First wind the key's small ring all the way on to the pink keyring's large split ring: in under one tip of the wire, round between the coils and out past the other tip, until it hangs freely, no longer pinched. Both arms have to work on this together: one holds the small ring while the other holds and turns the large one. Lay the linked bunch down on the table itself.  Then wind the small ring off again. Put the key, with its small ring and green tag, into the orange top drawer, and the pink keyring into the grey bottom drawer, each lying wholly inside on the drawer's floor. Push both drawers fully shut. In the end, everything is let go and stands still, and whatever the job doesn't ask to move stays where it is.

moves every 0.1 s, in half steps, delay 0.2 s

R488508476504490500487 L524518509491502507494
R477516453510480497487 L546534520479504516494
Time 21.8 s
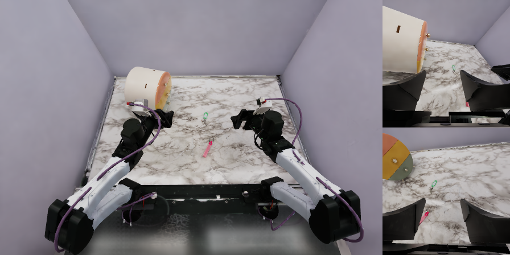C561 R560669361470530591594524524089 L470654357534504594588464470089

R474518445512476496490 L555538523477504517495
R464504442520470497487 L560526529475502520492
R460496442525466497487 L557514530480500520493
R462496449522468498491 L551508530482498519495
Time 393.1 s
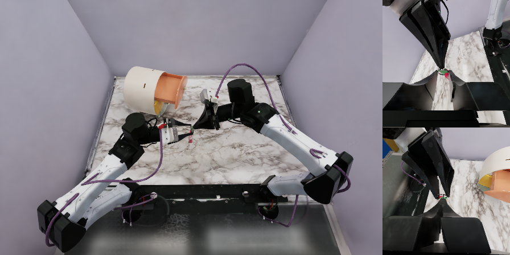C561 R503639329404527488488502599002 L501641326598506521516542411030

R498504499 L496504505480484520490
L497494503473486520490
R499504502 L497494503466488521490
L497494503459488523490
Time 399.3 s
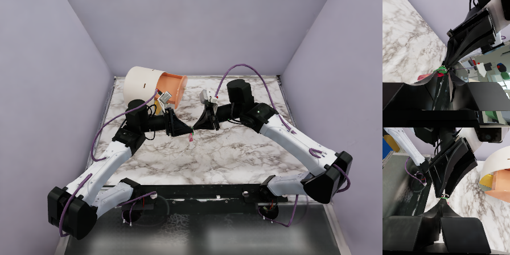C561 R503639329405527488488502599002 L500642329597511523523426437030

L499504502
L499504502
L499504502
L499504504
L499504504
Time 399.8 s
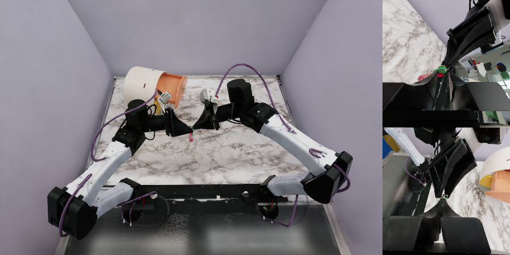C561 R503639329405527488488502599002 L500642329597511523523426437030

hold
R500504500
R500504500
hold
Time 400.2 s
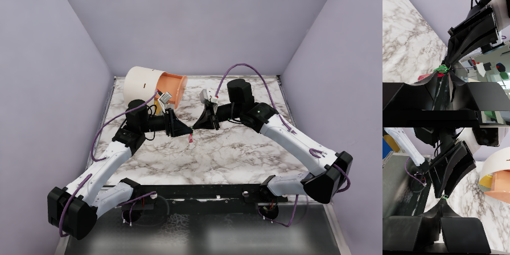C561 R503639329405527488488502599002 L500643329597512522523425438030

hold
L501496503503498499514
L499496502
L500496500503500499510
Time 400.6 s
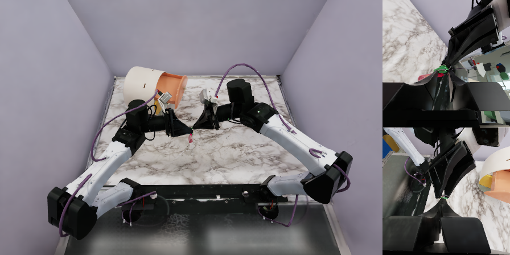C561 R503639329405527488488502599002 L500643329597512523524425438030

L498496499
L493496497509500499506
L489496496516500497508
L486498492528502500514
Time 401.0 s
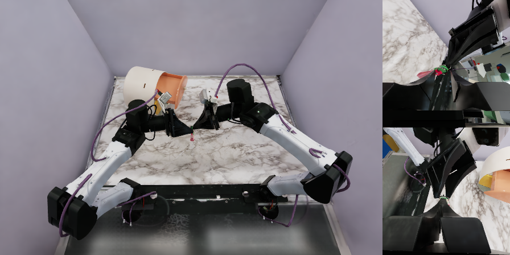C561 R503639329405527488488502599002 L500643329596512523524425439042

L484502492540500502509
L488512491546502503506
L495520492550504504500
L500522496552504505500
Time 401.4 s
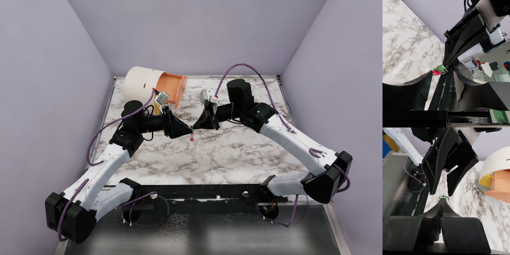C561 R503639329405527488488502599002 L498640328596508525524434429056

L501520498554504505500
L501518498554502504500
L502516494557502502500
L505516493557502502500
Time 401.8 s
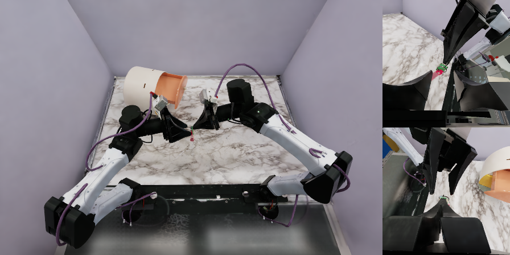C561 R503639329405527488488502599002 L497641328597503525524453415056

L504514495557500502500
L503512497557498502500
L503514499557496502500
L501514498557496502500
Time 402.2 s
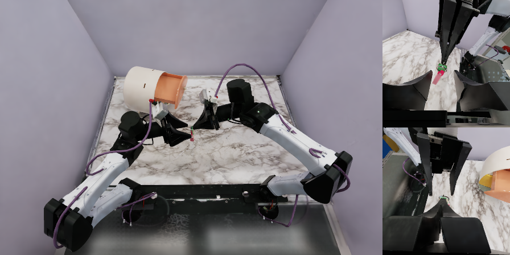C561 R503639329405528488488502599002 L498642327597497523522477405056

L502516501557494502500
L500516500556494504500
L503516499555492502500
L501514498555492502500
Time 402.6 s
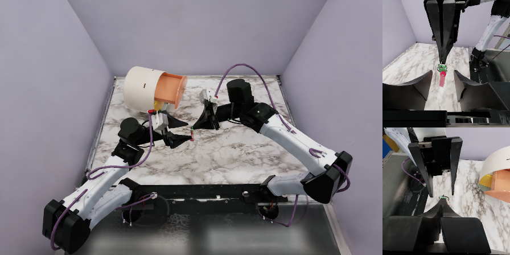C561 R503639329405528488488502599002 L498642326597491523523504403056

L502514501555490502500
L499514502555488502500
L499512502555488502500
L500514500555488502500
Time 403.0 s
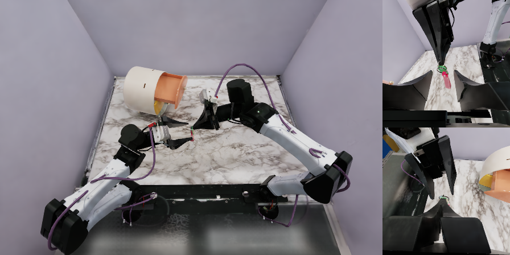C561 R503639329405528488488502599002 L499643325597486522525529408056

L500512500555486502500
L499512502539488500500
L499514504523492500500
L496514505511494500500
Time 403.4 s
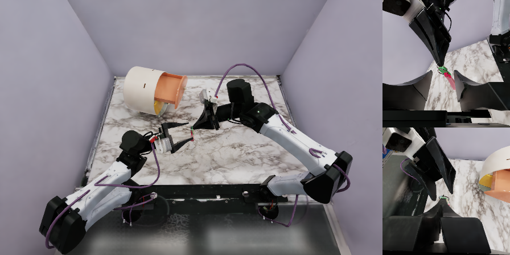C561 R503639329405528488488502599002 L499643325596481521528552420056

L498518506
L498526506497496503500
L500530506494496504500
L500528506492496503500
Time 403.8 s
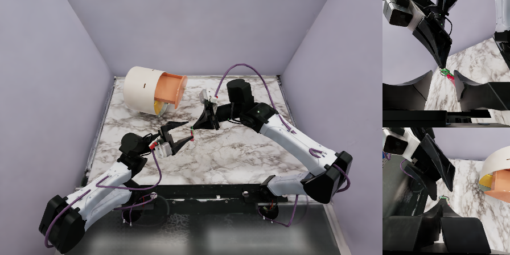C561 R503639329405528488488502599002 L499641325595477520530560426056

L500520504495498502500
L501510503
L501504498
hold
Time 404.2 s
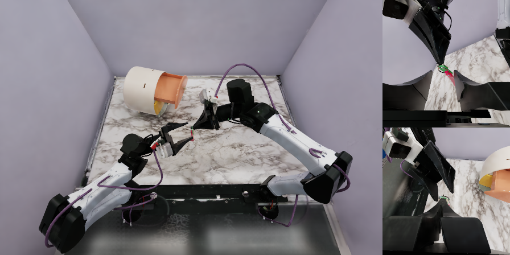C561 R503639329405528488488502599002 L499645326595479522531559425056

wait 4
L502498501500512500500
L504500501500524500500
L507500505500534500500
L507492503501540498500
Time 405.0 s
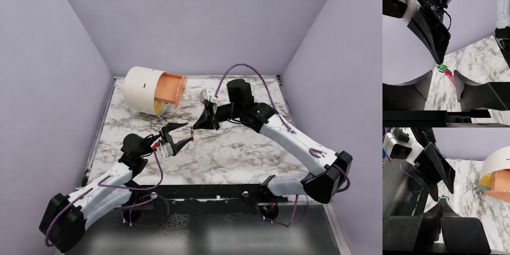C561 R503639329405528488488502599002 L499645325596479521529559425056

L512478492503534497500
L512456481511526493500
L510450480514518492490
L506462489510510495490
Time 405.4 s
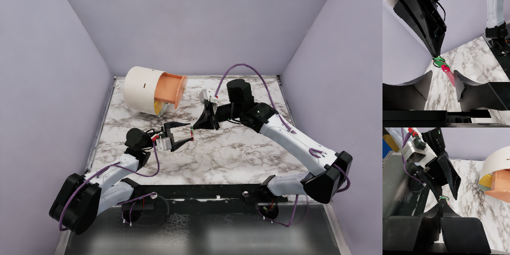C561 R503639329405528488488502599002 L500650328598482510518554418056

L504474495505508498483
L504480500503506499489
L504480500503504499493
L504480501
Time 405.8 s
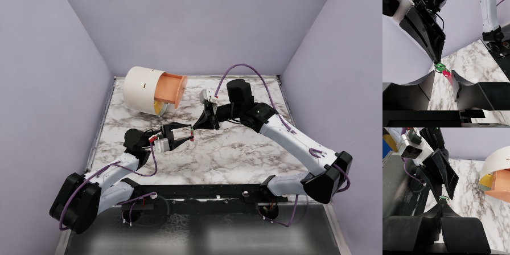C561 R503639329405528488488502599002 L500647326598479505516557420041

L504484501
L502494501
L502502501497502501493
L501506503497502501493
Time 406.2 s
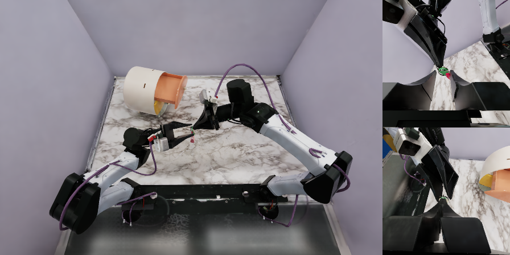C561 R503639329405528488488502599002 L501644326598478503516559421037

L501504503497500501495
hold
hold
hold
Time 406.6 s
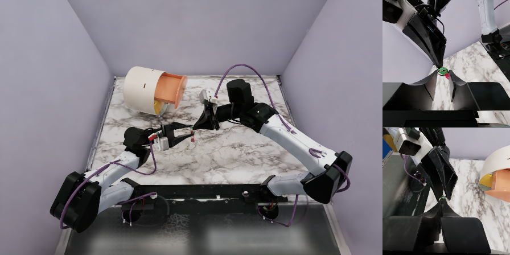C561 R503639329405528488488502599002 L501644326598479502515558420031

L497500501500498500485
L497500501500498500485
L497500501500498500486
L499500502500498500486
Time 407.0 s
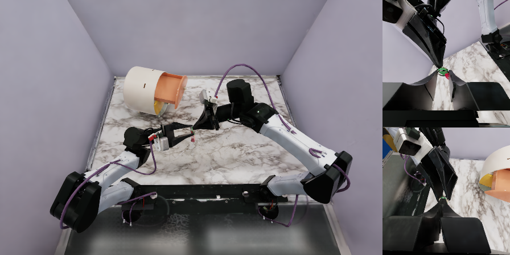C561 R503639329405528488488502599002 L501644326598479502515558420030

L499500502500498500486
hold
hold
hold
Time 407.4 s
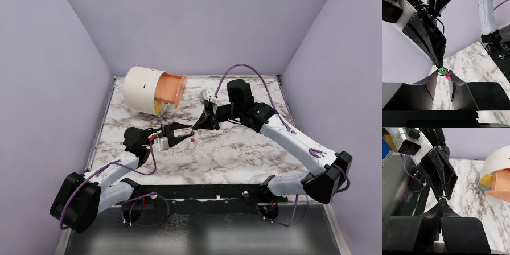C561 R503639329405528488488502599002 L501644326598479502514558420030

hold
L497498501495492513490
L497496501487486527490
L498496499481480540490
L500502500476478546490
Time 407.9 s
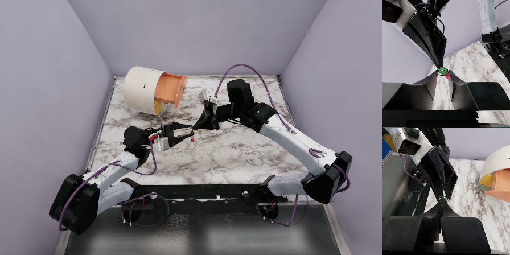C561 R503639329405528488488502599002 L501644326598481504515558420030

R501504503 L500516504472476551490
R500506504 L499516504472474551490
R501506503 L497514501469474542490
R499506502 L497514501466472532490
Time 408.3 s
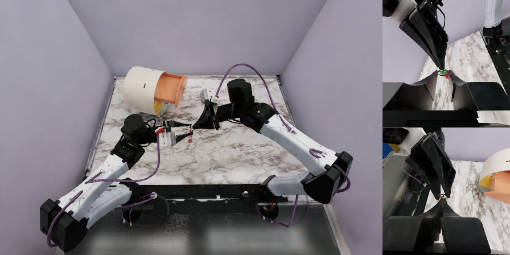C561 R503638329404526488487501599002 L501641326599502515512551415030

R499504502 L496514505463478524490
R501504503 L496512509460482521490
R501504503 L496508509457486518490
L500504504458488516490
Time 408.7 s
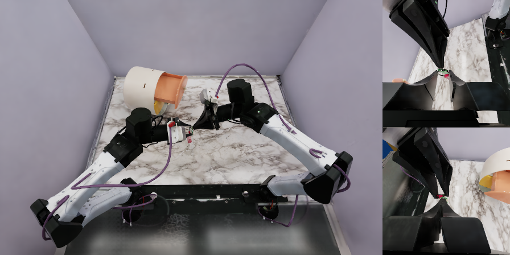C561 R503639328404527488488502599002 L501641325594522525515540410030

L502502501458488514490
L502500501458488514490
L500500500469490508490
L501500498480494503490
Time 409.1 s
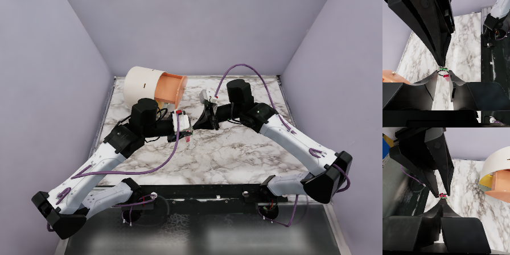C561 R503639329405527488488502599002 L500641326590536525517524404030

L501500496490498498490
L504496495493500497490
L506492496495502496490
L506492496495502496490
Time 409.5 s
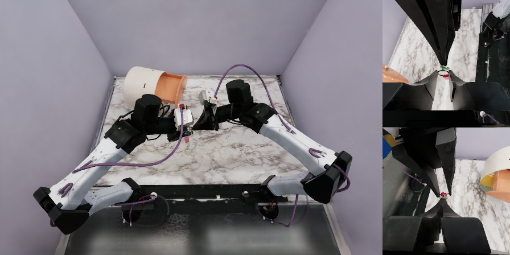C561 R502639328405528487487503599002 L500642327587542526521516404030

L506492496495502496490
L506492496
L508494497
L506494496
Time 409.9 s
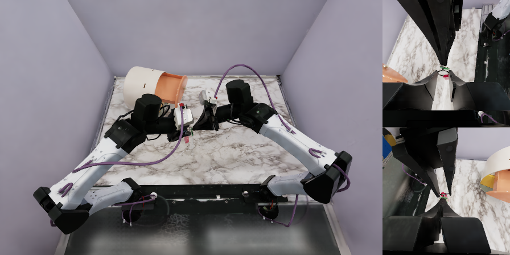C561 R502639328405528487487503599002 L500642327587543526522514403030

L505494498
L505494498
L505494498
L504496500
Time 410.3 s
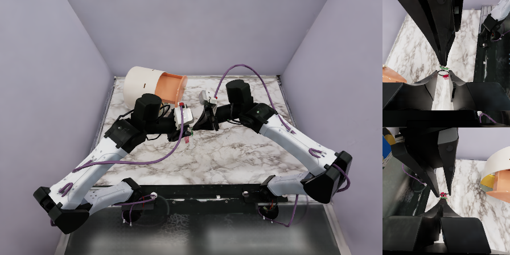C561 R502639328405528487487503599002 L500642326587542525522513403030

L504498501
L500498504
L500498504
L500498506
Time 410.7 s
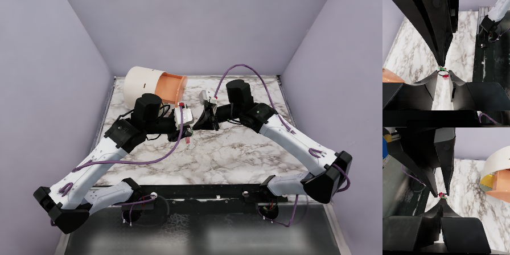C561 R503640328405528487488503599002 L500642326588542523520512403030

L500498504
L500498504
L500498504
L500498504
L499500504
hold
L498500506492492499490
L498500506479486499490
L497500507467478498490
L497500507460474498490
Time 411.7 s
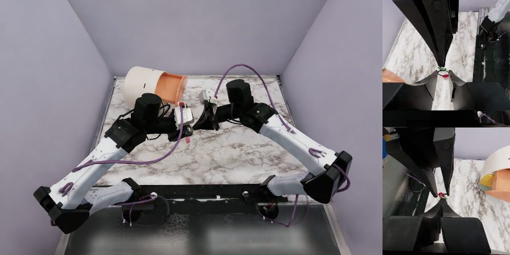C561 R503640328405528488488503599002 L501641326588541524521512403030

L493504506456472498490
R497498497 L492504505455472496490
R497498497 L491504507452472497490
R498498495 L491504507452472497490
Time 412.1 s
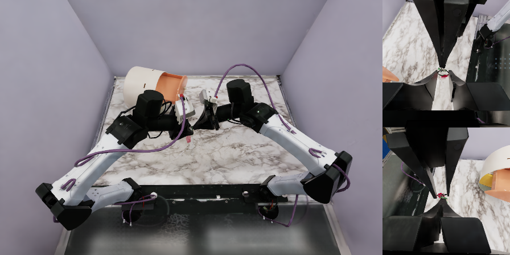C561 R503639329405528488488502599002 L501641327586544525530496405030

L490504505450474496490
R500500496 L491504501450476496490
L489502500453476495490
R501500496 L491502496455480496490
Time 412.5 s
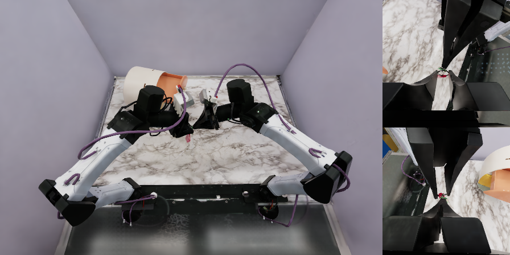C561 R503639329405528489489501599002 L501640328584547526541476412030

R501500496 L491506490455482496490
R500500496 L490510488454484497490
L490510486452484497490
L489508483453484495490
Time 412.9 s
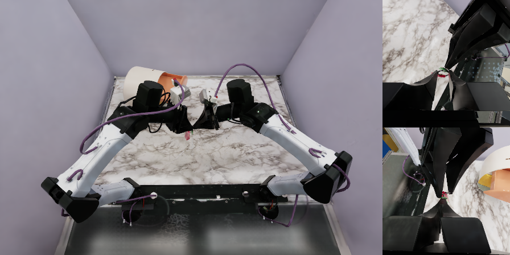C561 R503639329405528489489502599002 L500639331583549528549461422030

L490506481462490498490
L491506479471496502490
L493504480481500504490
L494508481486502503490
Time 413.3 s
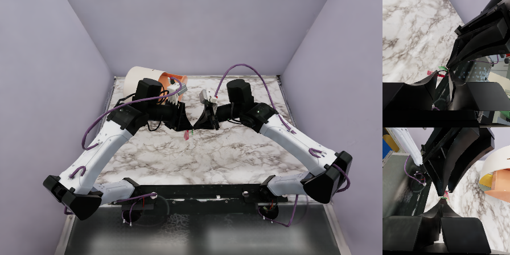C561 R503639329405528488488502599002 L499639331581552527555449434030

L494510483486502503490
L496510483489502502490
L495508485489502502490
L496508488491502501490
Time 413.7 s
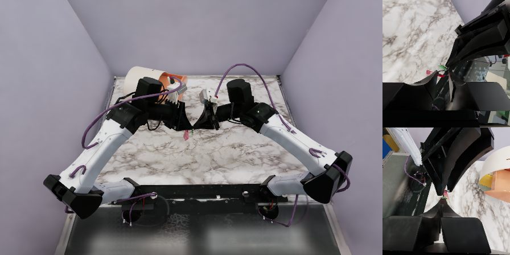C561 R503639329405528488488502599002 L499639330581553526555447436030

L497506490494502500490
L500504496
hold
hold
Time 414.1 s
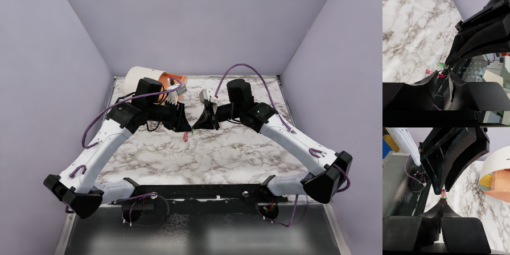C561 R503639329405528488488502599002 L498639329581554523555445437030

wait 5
L490496498
L481490495
L471486491499498502490
L465480485
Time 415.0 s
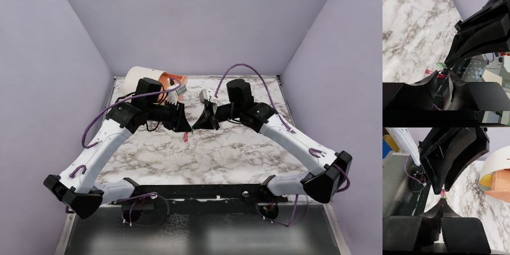C561 R503639329405528488488502599002 L498639329581554523555444438030

R489498511502516501499 L457480484504500506490
R478496524504532501499 L447480482507500509490
R469494537503548503499 L434494481509496516490
R469496548505558504499 L426510480509494523490
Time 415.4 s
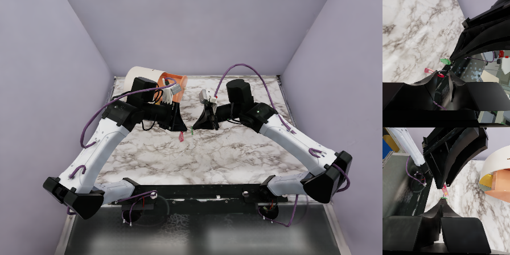C561 R502639329405528489490502599002 L493640329579557523559443442030

R474494557504566506499 L417522481508490529490
R477488562506570507499 L412534484506488534490
R478482564507572509499 L406544488505486538490
R479480567507574509499 L404552489504484540490
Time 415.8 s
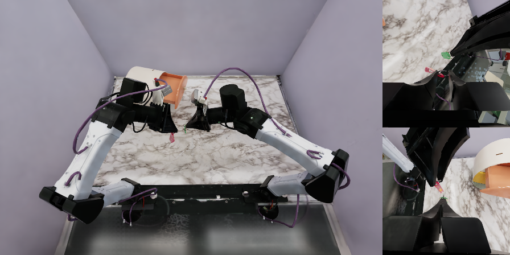C561 R495640332405529508509502600002 L483641328573563528566448445030

R480484569507574509499 L402558488501484541490
R480488574505576508499 L402560486501484543490
R479488578505576508499 L402558486501486543490
R480478580509576510499 L402556486501486543490
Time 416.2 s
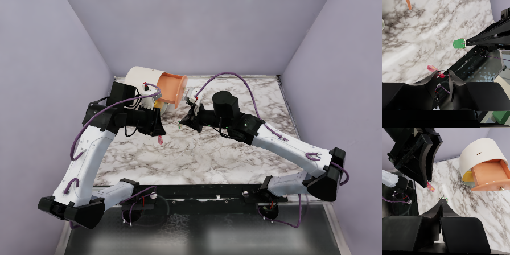C561 R490639336410528533535500594002 L471647328560572535577460451030

R483464579512576513499 L401556486501486543490
R486458576511576515499 L401554486501486543490
R488458572511578515499 L402554486499486542490
R490462571511578515499 L402554488498486544490
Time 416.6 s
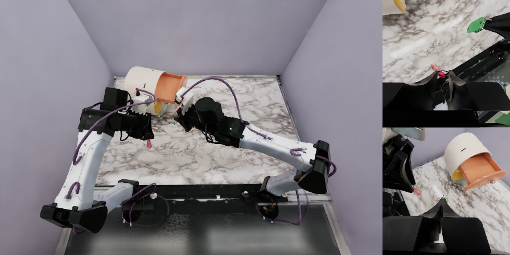C561 R483641343424530557559497581002 L458654328544581540587473459030

R493466568510576514499 L402552488498486544490
R497470565510576514499 L399552489498486544490
R502476578508570512499 L426534491502490535490
R506486586507562509499 L452518497503496525490
